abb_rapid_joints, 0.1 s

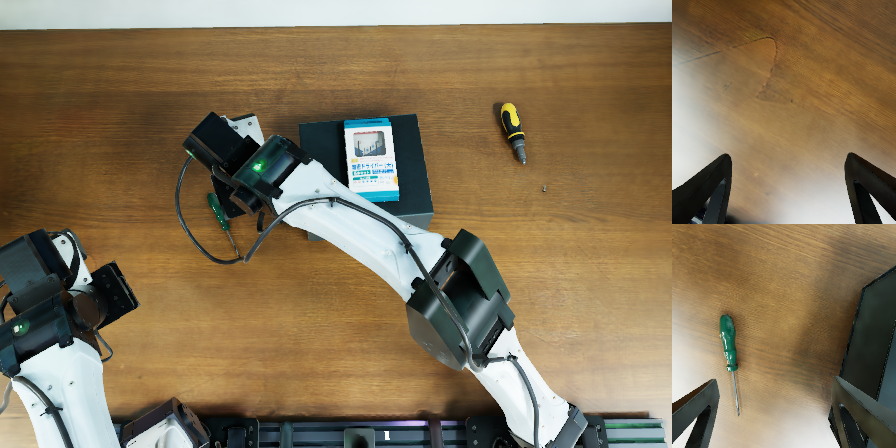R joints 52 134 123 -56 11 30, 369 163 122, 38 19 -90, 34 -94 -5, 69. L joints 31 56 42 -52 -1 -1, 193 369 141, 34 21 -92, 53 -85 0, 69. Camera 23 36 903, 34 0 -94, -1 -100 0
T_ROB_R: MoveAbsJ [51.8,134.0,122.6,-55.8,11.1,30.5], vmax, fine, tool0;
T_ROB_R: g_MoveTo 68.8;
T_ROB_L: MoveAbsJ [30.9,56.1,42.1,-51.9,-0.6,-0.9], vmax, fine, tool0;
T_ROB_L: g_MoveTo 69.3;

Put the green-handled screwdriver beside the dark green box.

T_ROB_R: MoveAbsJ [56.3,141.4,124.4,-46.1,16.7,28.0], vmax, fine, tool0;
T_ROB_R: g_MoveTo 59.7;
